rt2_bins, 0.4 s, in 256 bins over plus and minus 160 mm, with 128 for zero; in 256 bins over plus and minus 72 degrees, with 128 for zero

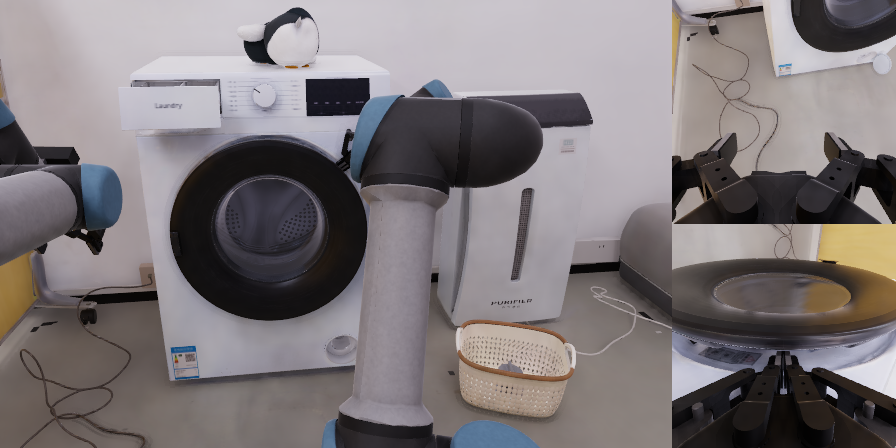R 808 -191 634, 38 68 -62, 1 67 74, 1. L 431 322 623, 49 -9 -86, -18 -98 0, 85. Camera -414 0 991, 91 -13 -38, -14 -99 0

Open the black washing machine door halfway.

0 94 129 128 128 128 124 254 128 128 128 128 128 128 0
